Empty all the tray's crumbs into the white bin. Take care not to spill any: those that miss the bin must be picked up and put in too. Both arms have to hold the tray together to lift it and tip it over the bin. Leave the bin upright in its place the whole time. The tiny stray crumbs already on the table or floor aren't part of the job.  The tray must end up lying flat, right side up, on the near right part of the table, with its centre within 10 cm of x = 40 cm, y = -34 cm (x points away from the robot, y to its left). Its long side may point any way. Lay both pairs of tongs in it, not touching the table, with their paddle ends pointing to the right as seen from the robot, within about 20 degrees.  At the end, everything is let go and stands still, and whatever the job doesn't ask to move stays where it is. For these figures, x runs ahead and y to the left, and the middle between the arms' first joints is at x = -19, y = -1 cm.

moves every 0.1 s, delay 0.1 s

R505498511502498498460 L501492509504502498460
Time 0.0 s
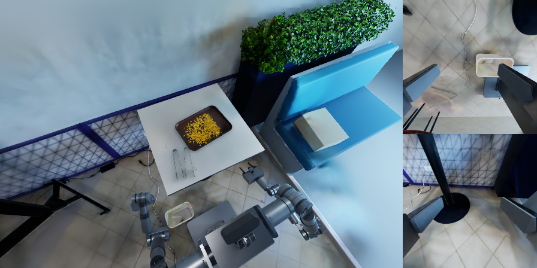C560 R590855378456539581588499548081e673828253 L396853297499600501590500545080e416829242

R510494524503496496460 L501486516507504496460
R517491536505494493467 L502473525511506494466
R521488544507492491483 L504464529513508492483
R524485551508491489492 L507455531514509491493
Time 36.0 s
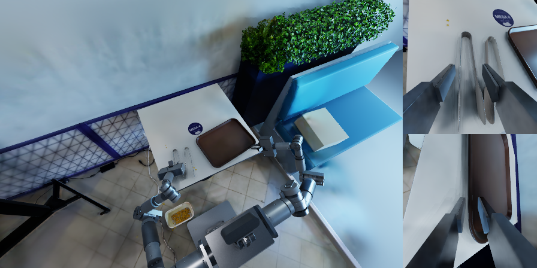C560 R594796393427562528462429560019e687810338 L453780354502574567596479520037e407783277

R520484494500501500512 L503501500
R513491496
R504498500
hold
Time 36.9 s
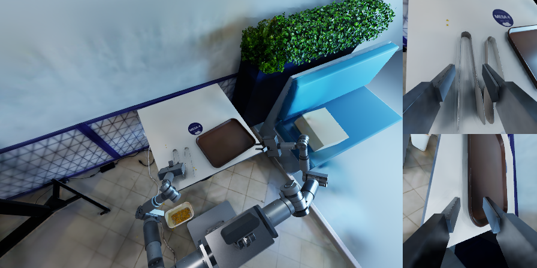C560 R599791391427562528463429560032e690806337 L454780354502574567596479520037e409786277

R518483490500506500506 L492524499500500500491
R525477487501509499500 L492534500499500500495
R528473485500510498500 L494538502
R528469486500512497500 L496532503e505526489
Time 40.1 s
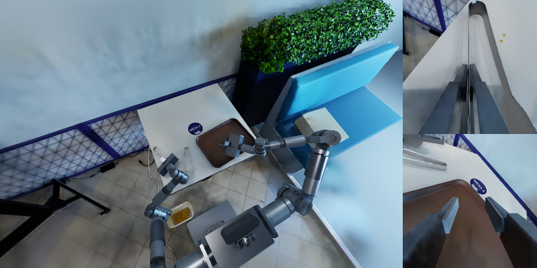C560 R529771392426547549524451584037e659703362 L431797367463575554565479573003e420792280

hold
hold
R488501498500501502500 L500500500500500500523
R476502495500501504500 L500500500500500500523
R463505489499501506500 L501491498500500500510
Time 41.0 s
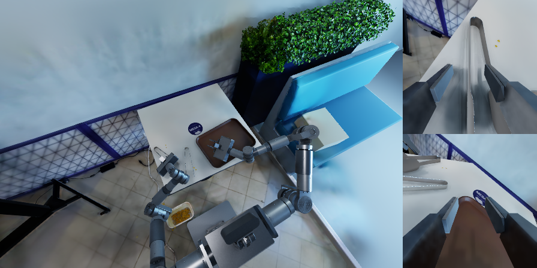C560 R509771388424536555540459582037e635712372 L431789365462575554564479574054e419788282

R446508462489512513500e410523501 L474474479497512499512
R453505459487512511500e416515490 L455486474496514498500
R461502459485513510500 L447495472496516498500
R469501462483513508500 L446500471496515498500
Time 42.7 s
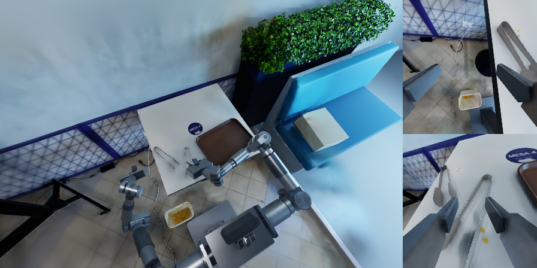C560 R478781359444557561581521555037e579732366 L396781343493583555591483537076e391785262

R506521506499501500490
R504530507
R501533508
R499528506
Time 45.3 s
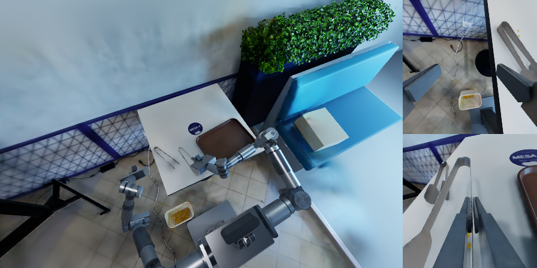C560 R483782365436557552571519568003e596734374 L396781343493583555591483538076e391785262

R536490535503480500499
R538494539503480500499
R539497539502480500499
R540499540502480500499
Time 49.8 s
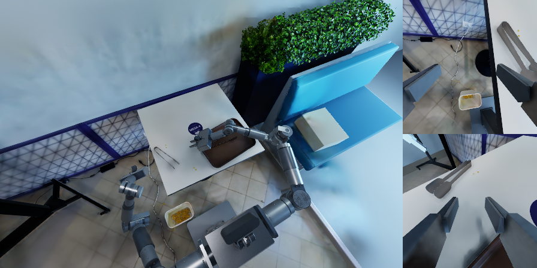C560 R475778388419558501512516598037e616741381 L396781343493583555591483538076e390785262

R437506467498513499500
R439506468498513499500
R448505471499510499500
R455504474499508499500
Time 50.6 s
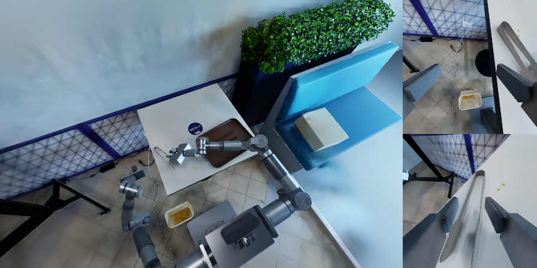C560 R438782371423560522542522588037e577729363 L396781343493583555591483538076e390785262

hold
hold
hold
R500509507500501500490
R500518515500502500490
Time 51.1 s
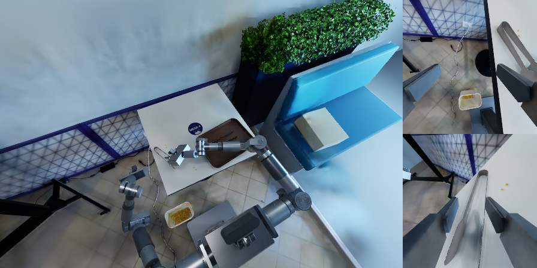C560 R437783370423560522542521588034e575729362 L396781343493583555591483538076e390785262

R498527514
R495532511499502500500
R495528507
R495523501
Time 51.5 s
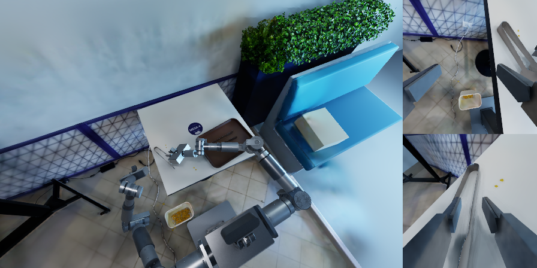C560 R436792377424560525545521587029e574735363 L396781343493583555591483538076e390785262

R497512499500500499472
R499504499500500499472
R500500499500499500491e501505502
Re502505502
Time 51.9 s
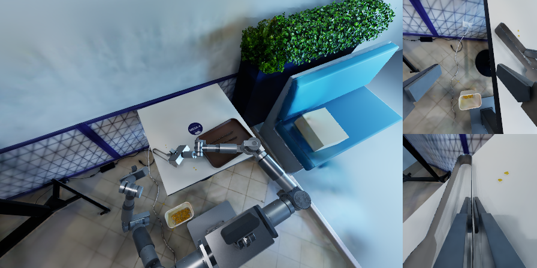C560 R435796376424560524545521587003e572738362 L396781343493583555591483538076e390785262

hold
hold
R500494500
R500487500
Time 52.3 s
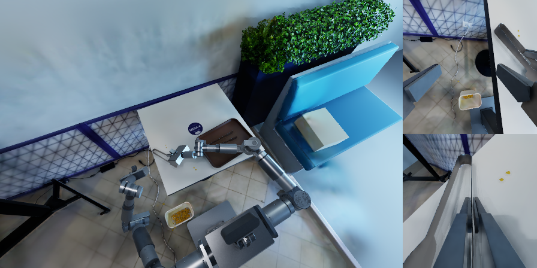C560 R435797376424560524544521587003e572738363 L396781343493583555591483538076e390785262

R500480500
R500475501
R500476501
R500478501
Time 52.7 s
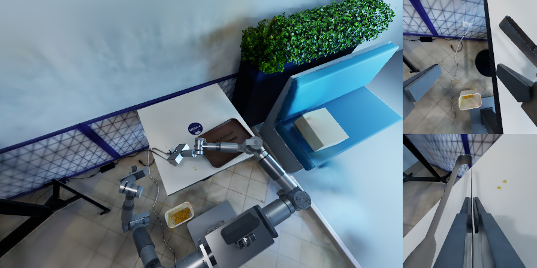C560 R435789376424561524544521587003e573735362 L396781343493583555591483538076e390785262

R500487501
R499495501
hold
hold
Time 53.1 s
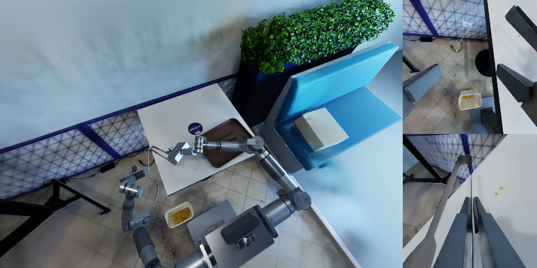C560 R435785376424560524544521587003e574733362 L396781343493583555591483538076e390785262

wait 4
R512497501501498500499
R524494503502495500499
R538490509502492500499
R546489511502490500499
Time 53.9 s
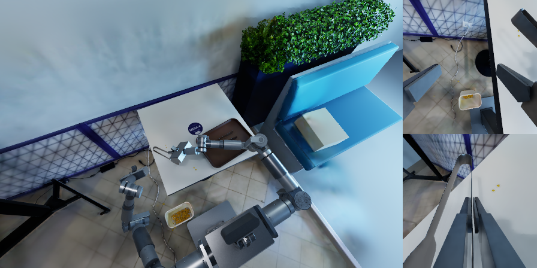C560 R441784376423561520539519590003e581732366 L396781343493583555591483538076e390785262

R556489514503488501499
R563490514503486501499
R568494516502486500499
R568497517502487500499
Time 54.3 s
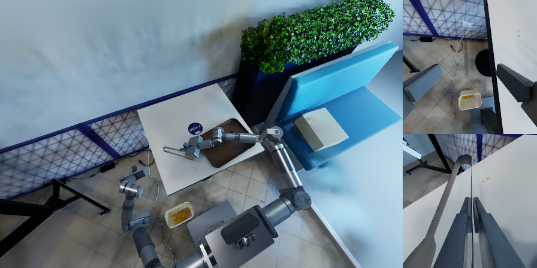C560 R464779379420559507518514597003e605734377 L396781343493583555591483538076e390785262

R568499517502487501499
R568499516502486501499
R568500516502487500499
R567500515502487500499
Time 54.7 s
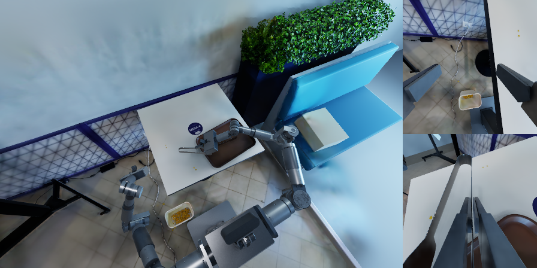C560 R491778383420560491495510599003e631743382 L396781343493583555591483538076e390785262

R566499514503486501499
R566499515502487501499
R566502514502487500499
R566504514503487500499
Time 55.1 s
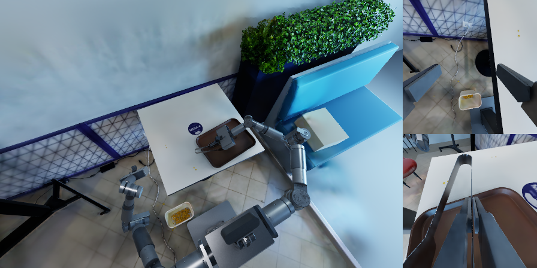C560 R519778387424560475473505596003e649750380 L396781343493583555591483538076e390785262

R561514513503488500499
R556523512502489500499
R540529508501492500499
R526532506500495500499e513508495
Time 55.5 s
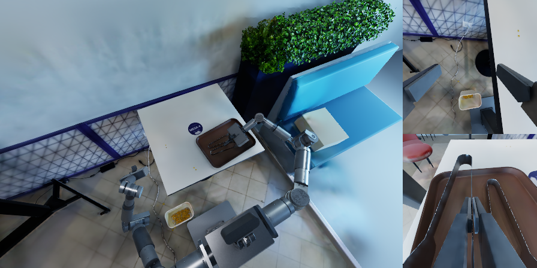C560 R543785391430562464455500589003e661754377 L396781343493583555591483538076e390785262

R513528503e507506497
R505523502
R501512500
R501504499
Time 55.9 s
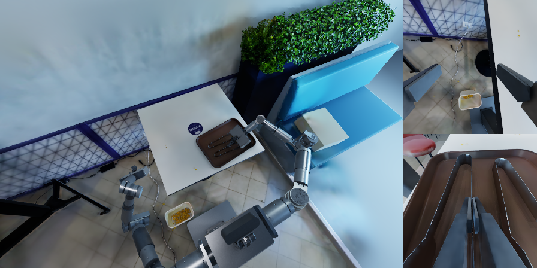C560 R547794392431562462452501588003e664757376 L396781343493583555591483538076e390785262

hold
hold
hold
R500500500500500500523
R500500500500500500523
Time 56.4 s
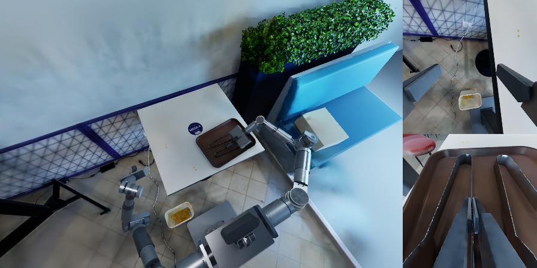C560 R548795392431562461452501588014e664757376 L396781343493583555591483538076e390785262

R500500500500500500510
hold
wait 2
R503490502
R505480503
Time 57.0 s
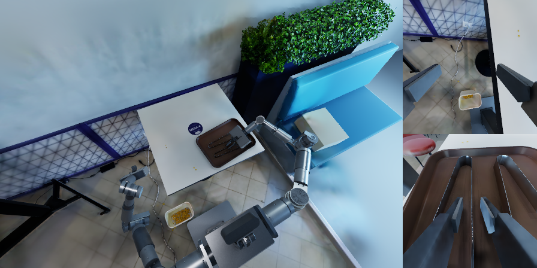C560 R548795392431562461452501587024e664757376 L396781343493583555591483538076e390785262

R508467505501500500540
R512459506501500500540
R521454503501501501533
R530453500501501501513
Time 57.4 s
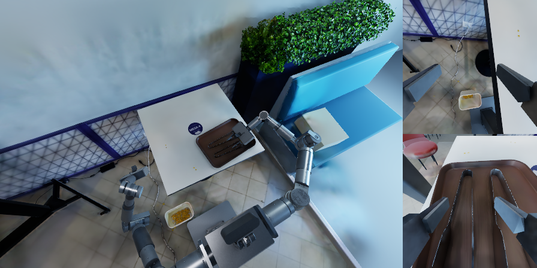C560 R552782393432562461452501587068e665752375 L396781343493583555591483538076e390785262

R532460498
R529467497
R523476497
R517481498
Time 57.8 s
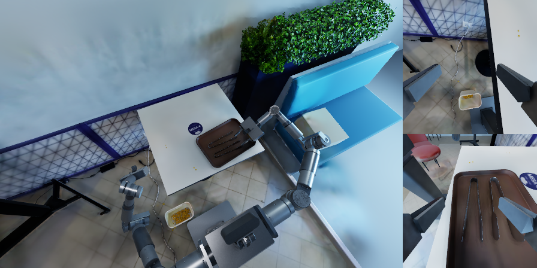C560 R564767392431562462452501588076e672746372 L396781343493583555591483538076e390785262

R509490499
R503496500
hold
hold
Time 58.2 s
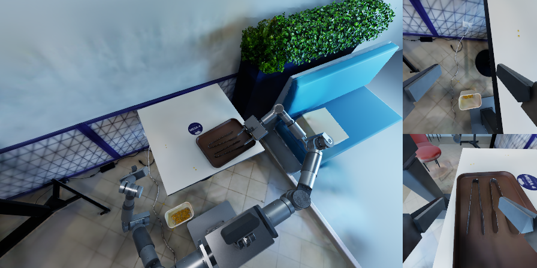C560 R568763392431562462452500588076e674745370 L396781343493583555591483538076e390785262

hold
hold
hold
hold
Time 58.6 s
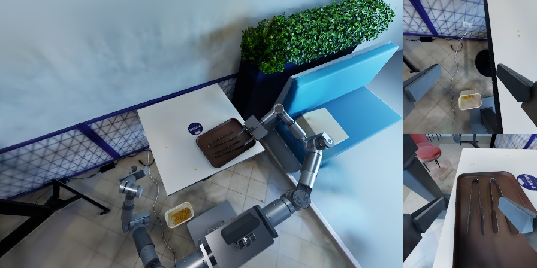C560 R568763392431562462452500588076e674745370 L396781343493583555591483538076e390785262

hold
hold
hold
hold
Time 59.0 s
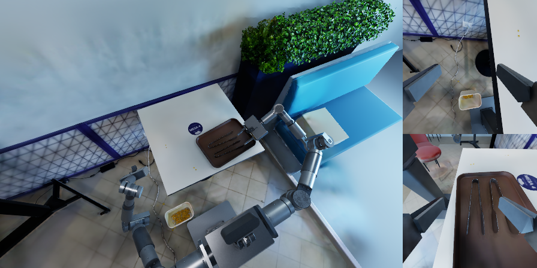C560 R568763392431562462452500588076e674745370 L396781343493583555591483538076e390785262

hold
hold
hold
hold
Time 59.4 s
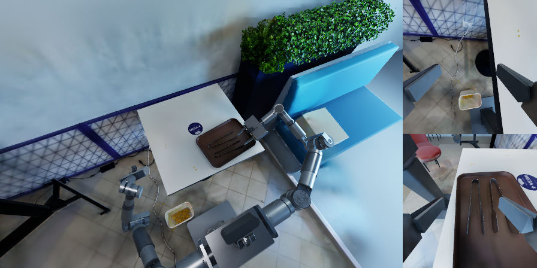C560 R568763392431562462452500588076e674745370 L396781343493583555591483538076e390785262

done
